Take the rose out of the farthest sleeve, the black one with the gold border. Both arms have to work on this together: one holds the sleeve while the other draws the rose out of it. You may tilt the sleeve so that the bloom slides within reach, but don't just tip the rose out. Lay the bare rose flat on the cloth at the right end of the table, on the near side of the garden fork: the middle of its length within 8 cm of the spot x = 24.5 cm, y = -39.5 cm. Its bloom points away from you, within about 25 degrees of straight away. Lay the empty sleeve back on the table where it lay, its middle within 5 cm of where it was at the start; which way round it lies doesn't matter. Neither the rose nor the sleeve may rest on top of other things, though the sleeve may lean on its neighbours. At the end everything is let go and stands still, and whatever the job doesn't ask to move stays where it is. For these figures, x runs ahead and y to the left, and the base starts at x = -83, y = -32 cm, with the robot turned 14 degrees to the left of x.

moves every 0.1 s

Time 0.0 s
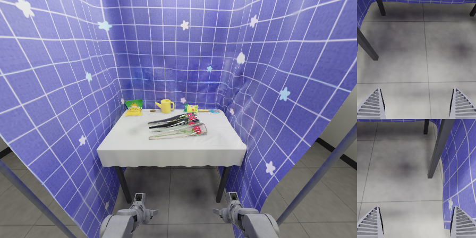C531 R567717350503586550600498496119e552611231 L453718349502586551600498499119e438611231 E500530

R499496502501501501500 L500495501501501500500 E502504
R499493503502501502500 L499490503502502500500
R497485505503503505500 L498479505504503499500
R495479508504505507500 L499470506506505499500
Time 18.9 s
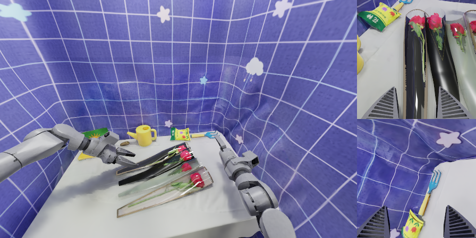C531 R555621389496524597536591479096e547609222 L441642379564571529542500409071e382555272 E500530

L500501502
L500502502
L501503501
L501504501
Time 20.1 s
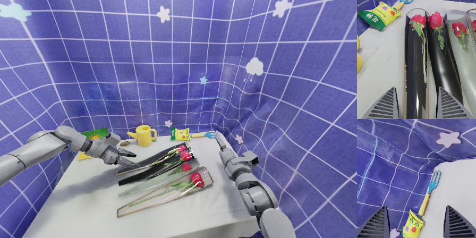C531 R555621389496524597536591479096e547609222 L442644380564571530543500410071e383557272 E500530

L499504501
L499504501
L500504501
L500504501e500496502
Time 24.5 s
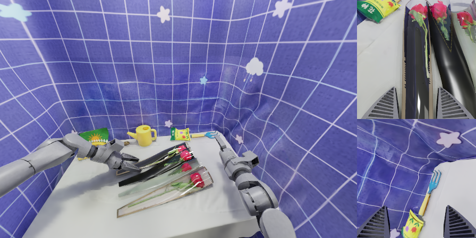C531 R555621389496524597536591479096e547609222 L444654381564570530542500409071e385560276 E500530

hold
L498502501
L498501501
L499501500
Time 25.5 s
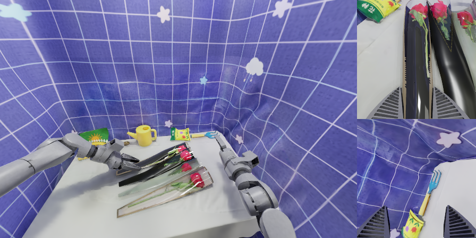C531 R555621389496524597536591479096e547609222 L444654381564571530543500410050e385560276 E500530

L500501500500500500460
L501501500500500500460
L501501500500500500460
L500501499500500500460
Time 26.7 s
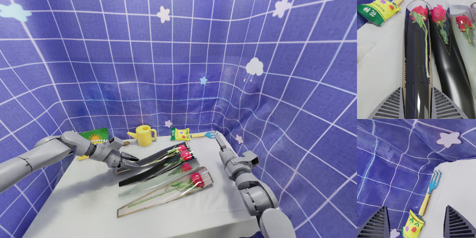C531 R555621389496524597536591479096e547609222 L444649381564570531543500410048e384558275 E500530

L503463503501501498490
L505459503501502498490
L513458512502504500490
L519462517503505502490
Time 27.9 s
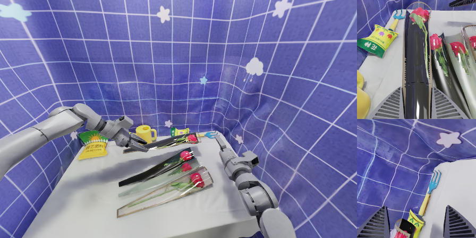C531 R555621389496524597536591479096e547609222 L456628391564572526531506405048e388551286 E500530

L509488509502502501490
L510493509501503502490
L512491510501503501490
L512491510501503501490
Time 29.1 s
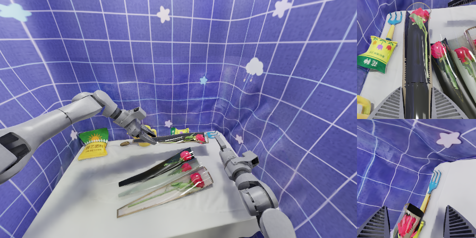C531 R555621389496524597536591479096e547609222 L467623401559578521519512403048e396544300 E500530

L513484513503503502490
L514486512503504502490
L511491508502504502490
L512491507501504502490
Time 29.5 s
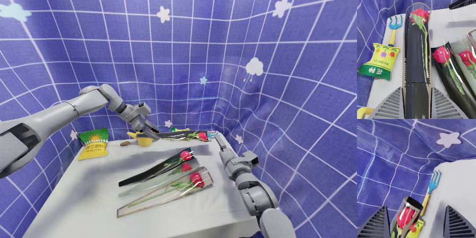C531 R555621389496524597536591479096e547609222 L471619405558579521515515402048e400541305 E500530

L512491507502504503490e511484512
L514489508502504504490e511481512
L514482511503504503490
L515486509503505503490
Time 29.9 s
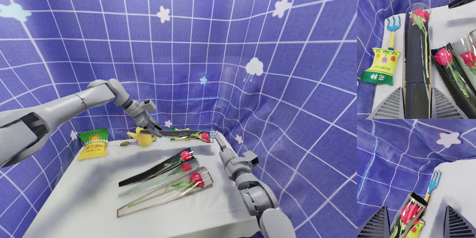C531 R555621389496524597536591479096e547609222 L475616408554582520509518402048e405535309 E500530

L511492506502504503490
L512491506502504504490e512484509
L512491506502505505490e514481510
L515483510504505504490
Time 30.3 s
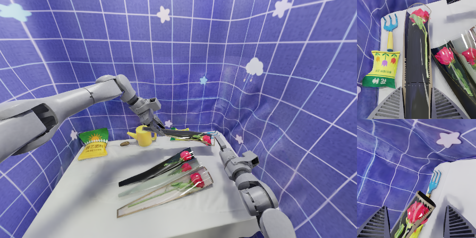C531 R555621389496524597536591479096e547609222 L479615410549585519502521402048e410531313 E500530

L516486509503505504490
L514490507503505505490
L510492504502504503490
L510492503501504503490e513483506
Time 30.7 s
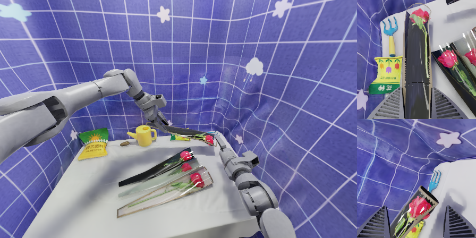C531 R555621389496524597536591479096e547609222 L483612412546587519497524403048e414528316 E500530

L511493505502504505490e517480507
L516483510504505504490
L516485507503505504490
L514490505502505505490
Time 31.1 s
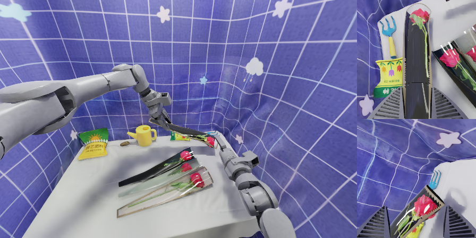C531 R555621389496524597536591479096e547609222 L487609415540590519489526404048e423521319 E500530

L520486506504507508490
L526481508506508511490e536474507
L529477504506508512490e535470504
L530470503508507511490
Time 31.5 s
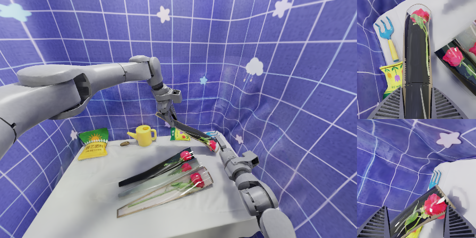C531 R555621389496524597536591479096e547609222 L496604417527594523475530408048e435513321 E500530

L525474499507505511490
L521477497506504511490
L513479498505503508490e520476495
L507480498503502506490e515477494
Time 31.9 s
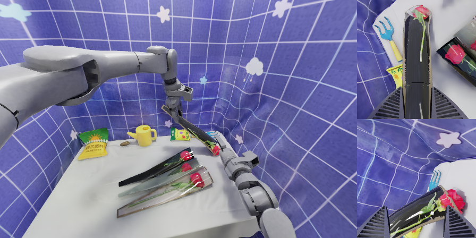C531 R555621389496524597536591479096e547609222 L501598416516595528467532411048e442506320 E500530

L499477501502501503490
L492481499
L486485500
L485485500e494484493
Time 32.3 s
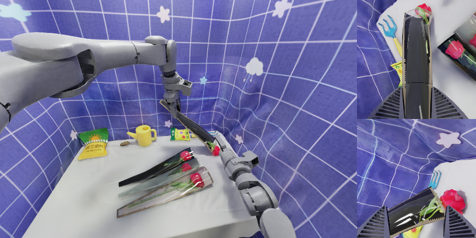C531 R555621389496524597536591479096e547609222 L498590416513595530466532412048e442501318 E500530

L487487500e497483493
L491483502
L494488501
L496494499
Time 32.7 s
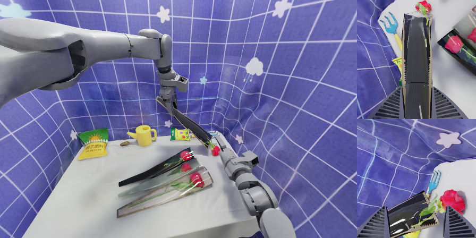C531 R555621389496524597536591479096e547609222 L494586417513594531465533412048e441497316 E500530

L499497498
L501499498e502493497
L501499497e502493497
L504495499
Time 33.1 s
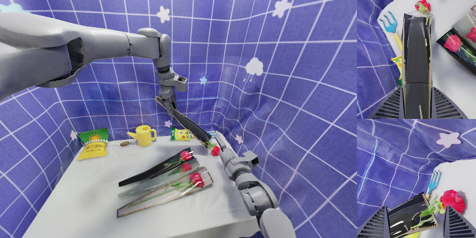C531 R555621389496524597536591479096e547609222 L493586417513594530466533412048e441496316 E500530

L504498499
L501500498
hold
hold
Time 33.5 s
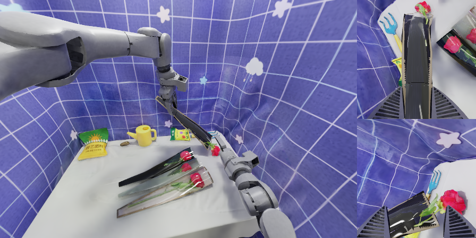C531 R555621389496524597536591479096e547609222 L494585417514594530465533412048e441496316 E500530

hold
hold
hold
hold
R499499501 L498504501500500499490
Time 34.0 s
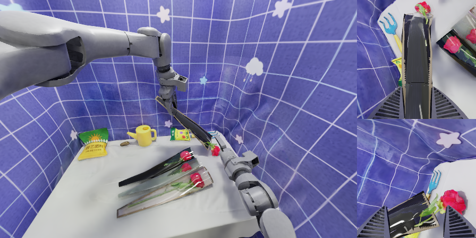C531 R555621389496524597536591479096e547609222 L493585417514594530465533412048e441496316 E500530

R497499501500501501500 L495507501499500498490
R496499502499502502500 L492511500498499496490
R496499503 L491513501497498496490
R496498503499501501500e501501502 L491513501497498496490e496503501
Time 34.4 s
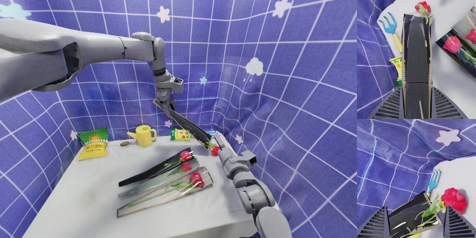C531 R553621390497525597534591477096e545608223 L491590417518594527468532411048e438498316 E500530

R496498503499501502500e502501502 L493512500498499496490e497502500
R495498503 L492508502499499496490
R494498502500501502500 L492509501498499496490
R495499502499502502500 L491513501497498496490
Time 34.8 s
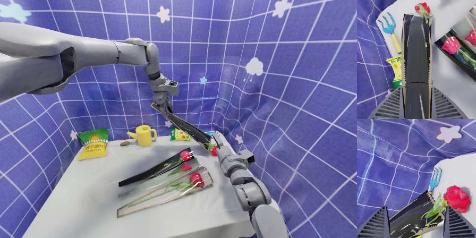C531 R552620391498526597531592476096e545609224 L487594417523594525471531409048e436500317 E500530

R496499503499502502500 L491513501497498495490
R495498503499502502500e503501503 L491513501497499495490
R495499503e505502502 L491513501497499495490
R498500502 L495509499498499497490e501502501
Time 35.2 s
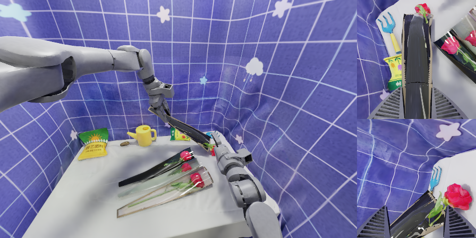C531 R550620392499527596528592474096e544609225 L484599418528593522475529408048e434504318 E500530

R496500502499501502500 L494508498498498497490e500500500
R494499502499501503500 L493505501499498497490
R494498503499501503500 L490509501498498496490
R494499503499502502500e502501504 L489512500497498495490
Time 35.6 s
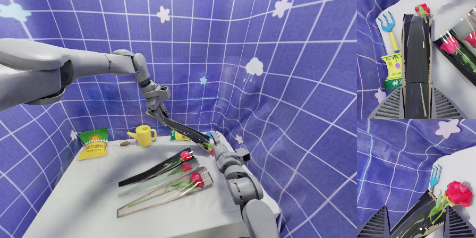C531 R548619393500528596525593473096e543608226 L481602418532592521478528407048e433506318 E500530

R493499503499502502500e503502504 L489512498497497495490
R497499503 L491510498497498497490
R495499503499501502500 L491507497497497496490
R493499503499501503500 L491506495497496495490
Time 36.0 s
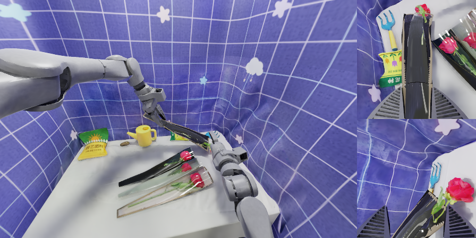C531 R546619394501529596522593471096e543609227 L477605417537591518484526405048e431509319 E500530

R492498504499502504500 L487507494497496495490
R493498504499502503500 L487507495497496495490
R495498503499502502500e504502505 L490505496497497496490e496502499
R495499503499502502500e507503505 L491502494497496497490e494498497
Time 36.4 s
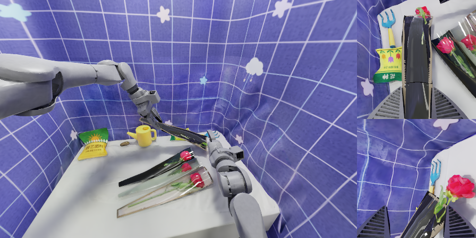C531 R544618395503531595517594469096e541608229 L473608415542589516490522403048e426511318 E500530

R495499503499501502500 L490498493498495497490
R493499503499501503500 L487498492497494497490
R492499503499502503500 L485499492497494497490
R493499503499502503500 L488499492497495497490
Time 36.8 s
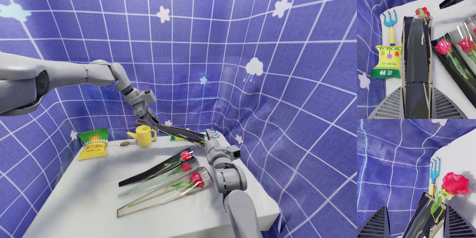C531 R541618396503532595513594468096e540608231 L469607411545588516498519402048e420509315 E500530

R495498503499502502500e503502507 L488498492497495497490
R494498503499502502500e505503508 L487498491497495497490
R495498504499501502500 L486498491497494497490
R493499504499501503500 L487498491497494497490
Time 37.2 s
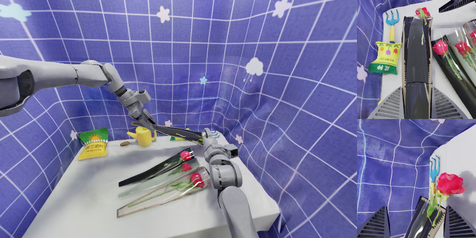C531 R540617397505533594510594466096e540609233 L465606408547587516504516401048e415508313 E500530

R492499503499501503500 L487497492497494497490e490494492
R492499503498502503500 L487497492497494497490e490494492
R494498503498502502500e500501508 L488494493498495498490
R494497504499502502500e503502508 L488497492498495497490
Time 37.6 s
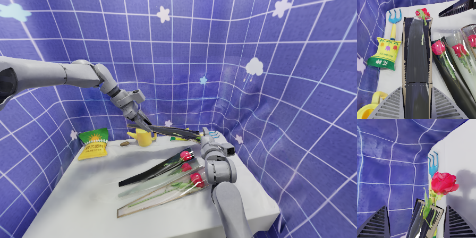C531 R536616398506536593505593464096e538608236 L460605404550585516512511401048e410507309 E500530

R495498504500502502500 L487498491497494497490
R493499503499501503500 L487498491497494497490
R493498503499501503500 L488497492497494497490
R493497504499502503500 L487498491497494497490
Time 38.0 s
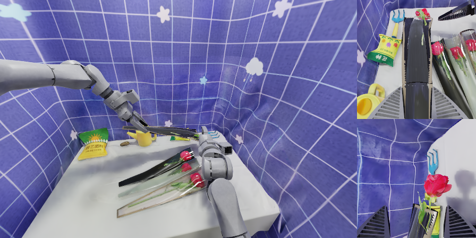C531 R534616400506537593501593463096e536608238 L456604401553583516520506402048e405506305 E500530

R493498503499502502500e500500509 L487498491497494497490
R493498503499502502500e502501509 L487497491497494497490
R495498504499502502500 L487497492497495497490
R494498503499501502500 L488498492497495498490
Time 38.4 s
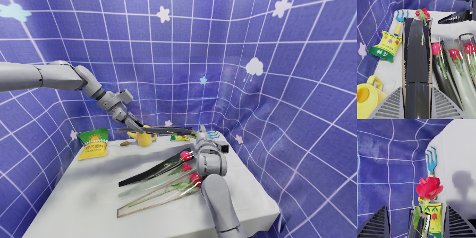C531 R532615401507539592497592462096e535608241 L451603397555582517527502404048e401506301 E500530

R494498503499501502500 L489499491497495498490
R495498503499501502500 L491498492498495497490
R495498502499501502500e502501507 L491498494498496498490
R496498502e505502507 L491499494498496498490e496497495
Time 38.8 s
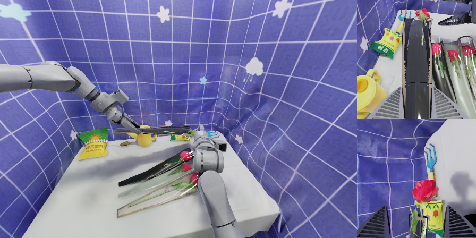C531 R530614402508540591494592461096e534607243 L447603394557580518533498406048e397506298 E500530

R497499502500501501500 L493499494498497498490
R496500501 L495495498499498499490
R496500501 L498497498
R496499501499501501500 L496499496499498499490
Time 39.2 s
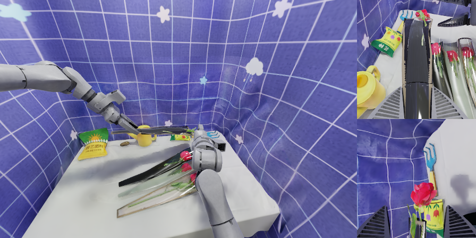C531 R529614402508540591492591460096e534607245 L446602393558580518535496407048e396505296 E500530

R496499501e503501506 L495499495499497499490
R497498502e505502506 L495499496499497499490
R499500502500501501500 L496499497498498499490
R497501501 L496500497
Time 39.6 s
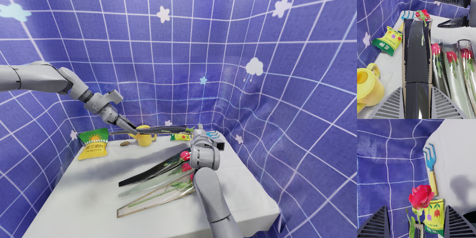C531 R529614403509541591491591460096e534607246 L444601392558579519538494408048e395505294 E500530

R496500500 L496501497499498499490
R496499501 L496501497
R496500501 L496500497
R497500500499500501500 L497500498499499499490
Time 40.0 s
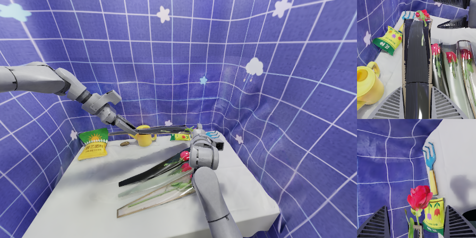C531 R528614403509541591490591460096e534607247 L443601391559578520539493408048e394505293 E500530

R497500500e504501504 L497500498
R498499501e505502504 L497501497498498499490
L497501497
R498501500500500501500 L497501497
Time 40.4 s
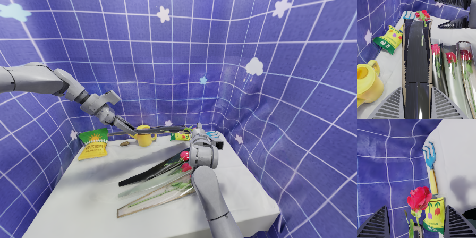C531 R527613403509541591489591460096e535607248 L442601391559578520541492409048e393506293 E500530

R497501500 L498500497
R498500500 L497500497499499500490
R498499501500501501500 L497500497
R498499501 L497500497499499499490
